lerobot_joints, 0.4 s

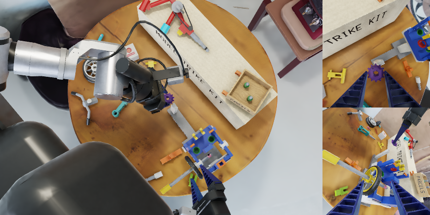R joints -12 -49 61 -78 14 -28 -110, 239 -101 152, 29 83 -47, 69 16 70, 58. L joints -17 42 -45 -99 35 46 73, 323 115 148, 34 -38 -86, -52 -84 17, 37. Camera 166 -33 1312, 11 12 -99, 74 -67 0
{"right_j1.pos": -11.8, "right_j2.pos": -49.1, "right_j3.pos": 60.7, "right_j4.pos": -77.9, "right_j5.pos": 14.4, "right_j6.pos": -27.9, "right_j7.pos": -110.0, "right_grip.pos": 56, "left_j1.pos": -16.7, "left_j2.pos": 41.6, "left_j3.pos": -44.8, "left_j4.pos": -99.4, "left_j5.pos": 35.2, "left_j6.pos": 46.3, "left_j7.pos": 72.8, "left_grip.pos": 36}

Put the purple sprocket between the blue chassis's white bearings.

{"right_j1.pos": -12.5, "right_j2.pos": -53.4, "right_j3.pos": 63.7, "right_j4.pos": -85.4, "right_j5.pos": 11.3, "right_j6.pos": -23.2, "right_j7.pos": -101.6, "right_grip.pos": 26, "left_j1.pos": -14.4, "left_j2.pos": 43.3, "left_j3.pos": -42.9, "left_j4.pos": -105.3, "left_j5.pos": 43.8, "left_j6.pos": 43.6, "left_j7.pos": 76.9, "left_grip.pos": 0}
